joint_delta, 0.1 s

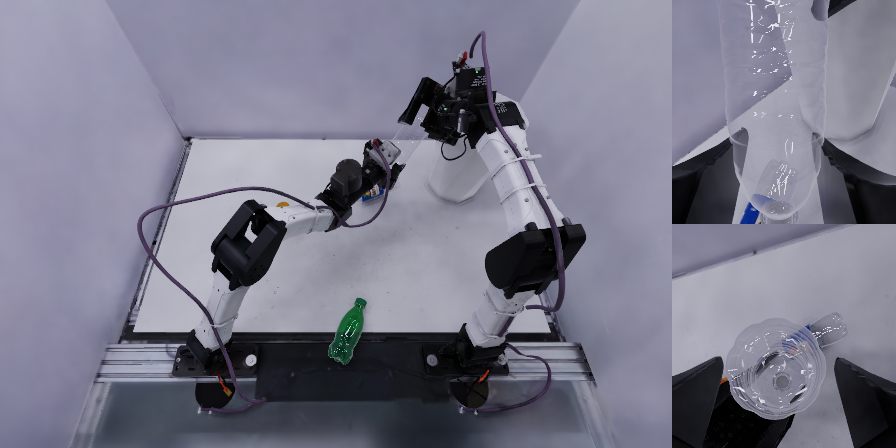R joints 8 107 115 -44 -8 28, 495 -193 315, 78 25 -57, -5 -89 -46, 93. L joints -44 127 88 46 4 8, 471 -147 223, 68 -73 11, -71 -68 -16, 55. Camera -111 10 854, 51 0 -86, 0 -100 0

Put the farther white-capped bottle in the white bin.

R501498496501502501501 L500500500500500500459
